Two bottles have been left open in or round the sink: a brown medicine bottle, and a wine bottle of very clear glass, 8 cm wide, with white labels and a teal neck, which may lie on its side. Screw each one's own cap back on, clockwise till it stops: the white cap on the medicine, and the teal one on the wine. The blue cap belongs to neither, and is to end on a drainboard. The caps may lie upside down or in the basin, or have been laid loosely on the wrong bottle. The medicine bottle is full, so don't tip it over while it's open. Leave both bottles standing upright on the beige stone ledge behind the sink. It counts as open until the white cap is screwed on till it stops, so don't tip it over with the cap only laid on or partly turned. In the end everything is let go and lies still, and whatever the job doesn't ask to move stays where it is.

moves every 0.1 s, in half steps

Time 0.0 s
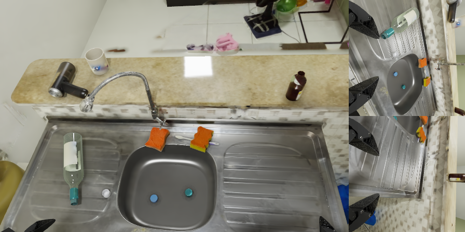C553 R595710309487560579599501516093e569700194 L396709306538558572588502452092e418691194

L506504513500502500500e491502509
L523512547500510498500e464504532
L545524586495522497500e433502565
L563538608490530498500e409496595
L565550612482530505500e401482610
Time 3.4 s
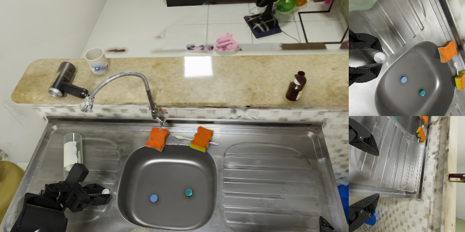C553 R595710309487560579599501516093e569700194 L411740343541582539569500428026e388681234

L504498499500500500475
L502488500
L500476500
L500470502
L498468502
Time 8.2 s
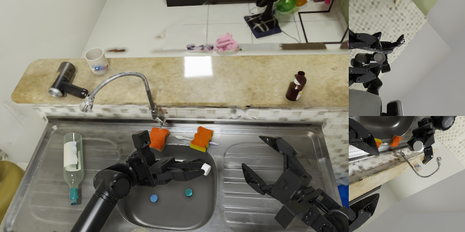C553 R529662339440508580542418540093e611681216 L505663325583450474448450430027e410686269

R389498432521460493500e560430525
R414508428516462496500e552434521
R442514436510470499500e543438516
R464514447504478501500e532448509
R478512459502484502500e523462505
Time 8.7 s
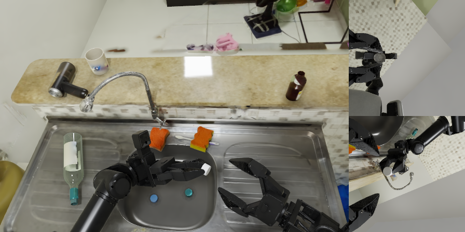C553 R511662322420500561531413540093e622667220 L505663325583450474448450430027e410686269

R491508477500492500500e512476502
R499506492e506490499
hold
hold
hold
hold
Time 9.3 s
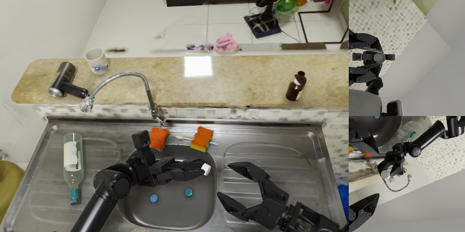C553 R510663320419500559529413541093e623665221 L505663325583450474448450430027e410686269

R491500505500500500474
R484500513500500500474
R478500515500500500464
R478500517502500500477
R483500511502500502488
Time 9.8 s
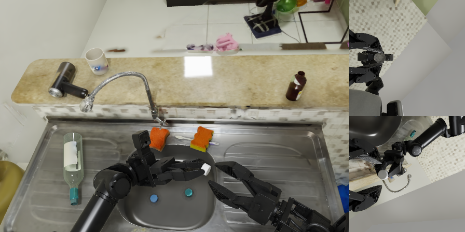C553 R506663323419500559529413540055e620670224 L505663325583450474448450430027e410686269

R487500510
R487500510
R489500508
R491500505
R491502505
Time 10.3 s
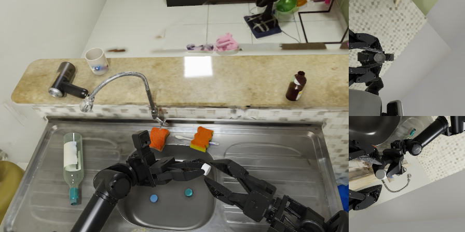C553 R504663325419499559530413540053e618673226 L505663325583450474448450430027e410686269

R491500507
R491500507
R491500505
R494502503498500500460
R496502503498500500460
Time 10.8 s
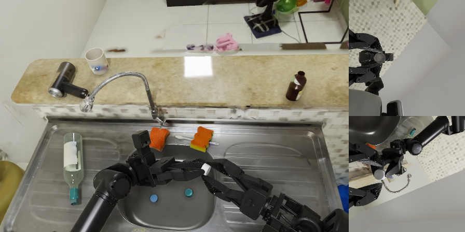C553 R502663326419499559530413540043e616675227 L505663325583450474448450430027e410686269

R498500500500500500460
R498500500500500500474
R498500500500500500474
R498500500500500500474
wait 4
L500500500500500500524
L500500500500500500524
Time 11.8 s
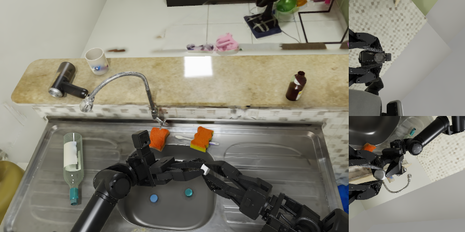C553 R502664326419500559530413540027e616675228 L504663325583450474448450430028e410686269

L500500500500500500521
L500498500500500500509
hold
hold
hold
hold
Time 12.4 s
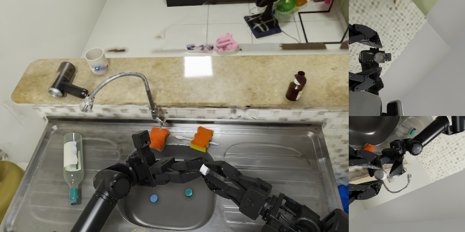C553 R502664326419500559530414540027e616675228 L505663325583450474448450430050e410685269

L492504503500500500522
L484510504500500500522
L481512507500500502516
L481512507500500502506
L483510507
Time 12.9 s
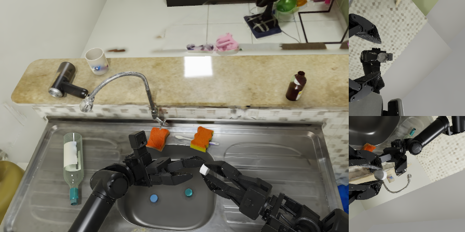C553 R502664326419500559530414540027e616675228 L501665326583451474448450431071e409685269

L487508506
L491506505
L490506503500498500521
L488506504500498500521
L488506504500500500517
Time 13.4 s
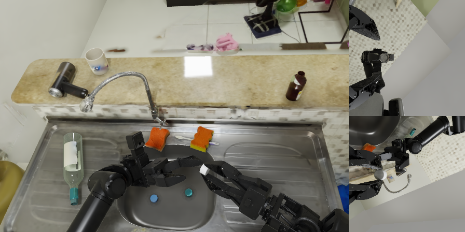C553 R502664326419500559530414540027e616675228 L499666327583450474449450430089e409685269

L489504506500500500507
L491504505
L492504503
L492504503
L492504503
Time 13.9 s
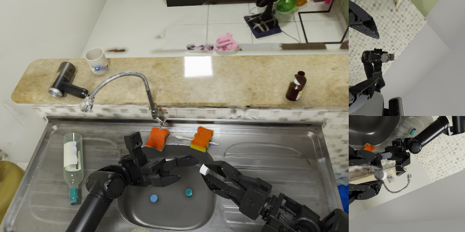C553 R502664326419500559530414540027e616675228 L497667328583450474448450431093e408684269

L492504503
L492504503
L492504503
L492504503
L492504503
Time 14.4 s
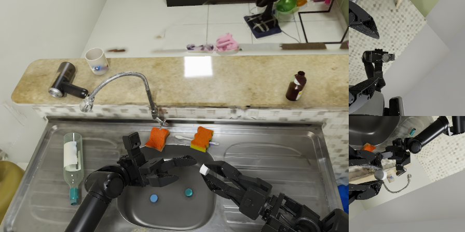C553 R502664326419500559530414540027e616675228 L495668328583450474448450431093e408684269

L492504503
L492504503
L494502501
L498502500
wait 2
R496506501500498498490e501500504
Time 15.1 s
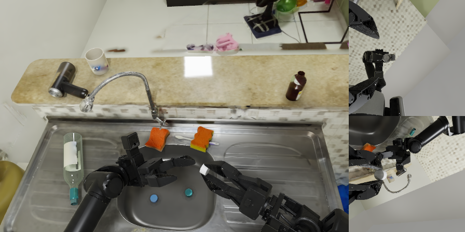C553 R502664326419500559530413540027e616675228 L494669328583450474449450430093e408684269

R486526502495496491490e496500515
R474554502487494482490e492504527
R461576498482490476490e488504540
R454596493477486469490e484502553
R455614486472484460490e480498566
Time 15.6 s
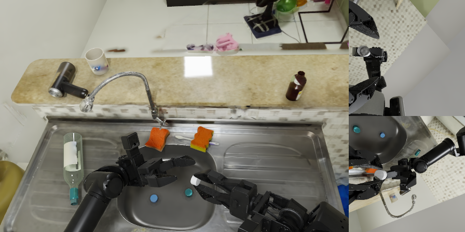C553 R494683325418528550506418556027e613675238 L494669328583451474449450430093e408684269

R462620475471484454490e477492574
R477626465470482448490e475482579
R497628456469482444490e474474583
R524622456469484440490e474464583
R548612456470486436490e474456581
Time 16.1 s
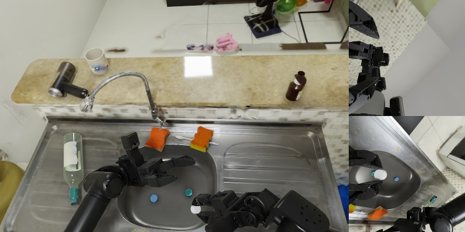C553 R495717315441578522460448576027e607669257 L494669328583451474449450430093e408684269

R573592463474490435490e473450575
R590572468477496439490e478446566
R598550477479500442490e478446556
R597532483484502448490e481448547
R586516491490504459490e485454537
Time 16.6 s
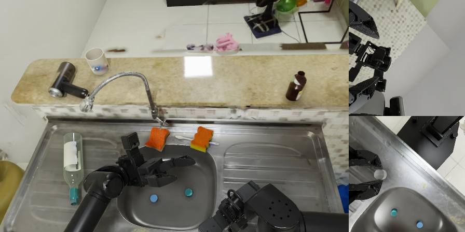C553 R518733307488599503443491582027e601657272 L494669328583451474449450430093e408684269

R568508494491504469490e489464524
R540502498495504481490e492480515
R514500502499500492490e497492507
hold
hold
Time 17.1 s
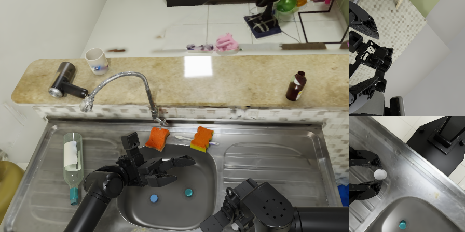C553 R525733307500600500444500583027e600653275 L494669328583451474449450430093e408684269

hold
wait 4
R500518500
R500534500
R501532496
R499522496
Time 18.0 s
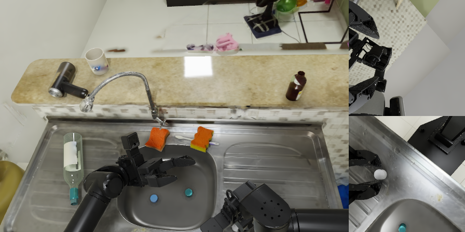C553 R525738307500600500444500583027e599655275 L494669328583451474449450430093e408684269

R498518498
R500518498
R500512498500500502526
R500504498500502502526
R502502498500502500523
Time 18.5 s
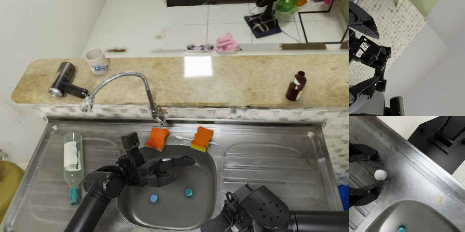C553 R525741307500600500444500583046e599656274 L494669328583451474449450430093e408684269

R500500500500500500509
hold
hold
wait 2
R500486500
R500470500
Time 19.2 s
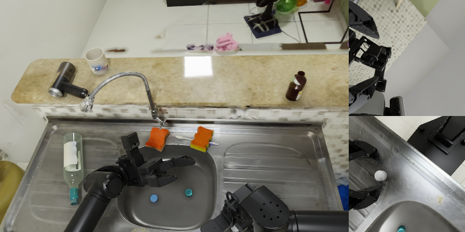C553 R525739306500600499444501583051e599655274 L494669328583451474449450430093e408684269

R499450504
R499440504
R499446506
R499456506
R501476504
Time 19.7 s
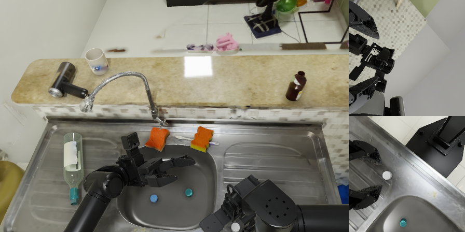C553 R525728306500600499444501583051e600651275 L494669328583451474449450430093e408684269

R501490504
hold
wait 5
R499500504500502502500e500500500
R498500516499506506500e503502495
R499502535496514513500e509506491
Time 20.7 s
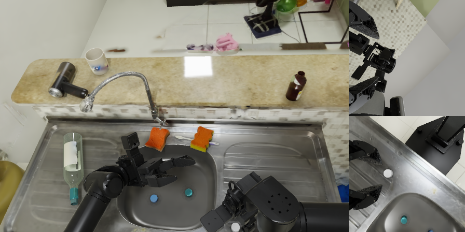C553 R525727308498600499445499584051e601650275 L494669328583451474449450430093e408684269

R500502551495522519500e512510486
R500498567494530525500e516510483
R502490583493536533500e519510479
R509478600496542541500e524512474
R519464616499550549500e526512470
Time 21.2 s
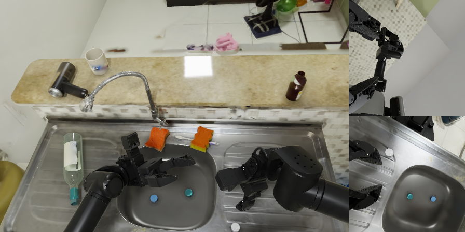C553 R525723329465594499476492597051e606652270 L494669328583451474449450430093e408684269

R534448630500556553500e526510470
R556432643504560556500e526508470
R580414654511564557500e527508468
R613402657513568557500e525506466
R640392651517568556500e524504468
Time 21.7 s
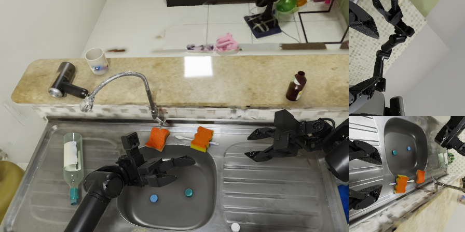C553 R543700367431562536537487592051e613654262 L494669328583451474449450430093e408684269

R668392635518566552500e524502468
R683400612517564546500e520502471
R681412588516558538500e517502475
R661428561513548530500e513500480
R627448538509536523500e510500484
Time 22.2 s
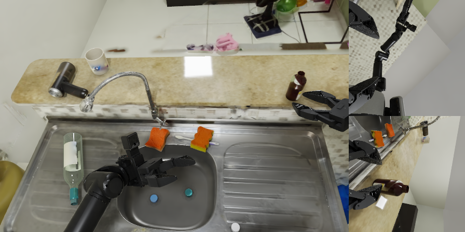C553 R586675391442529576579498561051e617654255 L494669328583451474449450430093e408684269

R578472519506520513500e507500491
R531494507503508506500e501500496
R508504501
R502508500
R502508500
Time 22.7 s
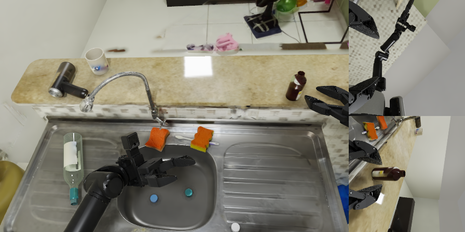C553 R593672392446525580583500556051e618654254 L494669328583451474449450430093e408684269

R500508500
R500508500
R500506500
hold
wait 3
L508500497502502502500e503498504
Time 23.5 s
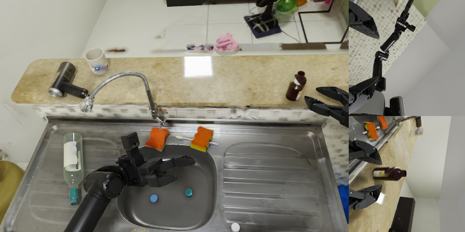C553 R593673392446525580583500556051e618654254 L495669328583451474449450430093e408684270

L530504485507508507500e510496513
L562510468514514512500e518494524
L591514448521522517500e527490534
L613524430528528524500e535484543
L621532417537532529500e542478552
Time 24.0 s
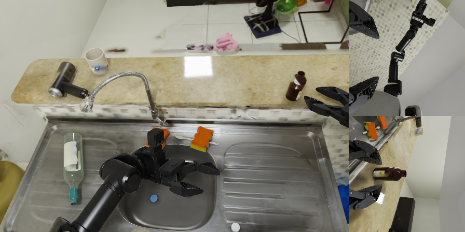C553 R593673392446525580583500556051e618654254 L514675317584472453446454430093e414680277

L621544405545536534500e547470556
L614556396552538535500e552460561
L598570396560540535500e554452561
L577586404566542537500e556444560
L554594417572544536500e557436558
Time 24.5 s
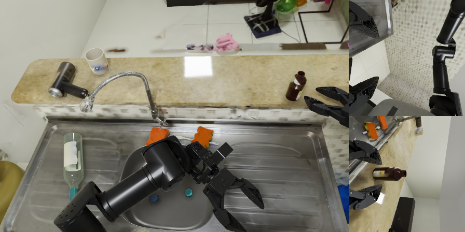C553 R593673392446525580583500556051e618654254 L538692295566525429436469429093e426671291

L529602437576544535500e554428553
L507602463577544531500e552424547
L488600490577544529500e548422539
L473592512575544527500e545420532
L462578530571542526500e542422526
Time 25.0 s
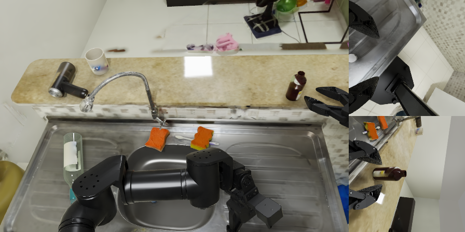C553 R593673392446525580583500556051e618654254 L539718290526584453417495445093e438652302

L456562545564538523500e535426519
L455548551556536520500e530432514
L457534553545532519500e526440508
L462524546537526515500e521452505
L473514536528518510500e514464502
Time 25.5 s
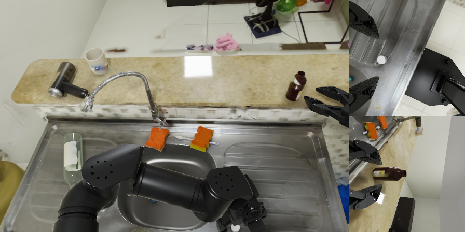C553 R593673392446525580583500556051e618654254 L528730304503600494404501471093e445636305

L483508519515512508500e508478501
L495502505505506503500e506492499
hold
hold
hold
hold
